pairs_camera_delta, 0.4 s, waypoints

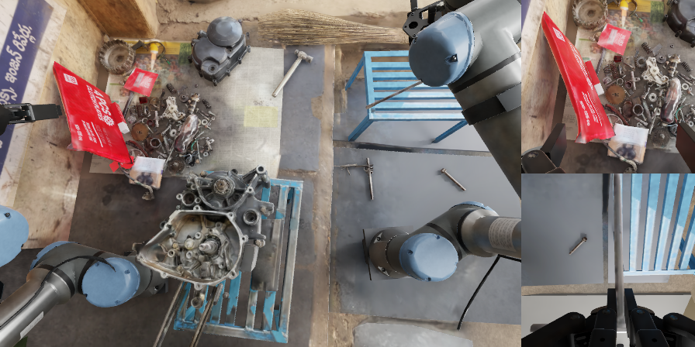R 438 -248 636, 46 21 86, 5 -98 21, 8. L -462 -129 584, 1 -28 96, 100 -5 -2, 88. Camera 1119, -2 -21 -98

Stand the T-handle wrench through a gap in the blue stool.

R: position x=+55 y=-25 z=+26 rotation rx=-0.8 ry=+14.0 rz=-4.6 grip=-8
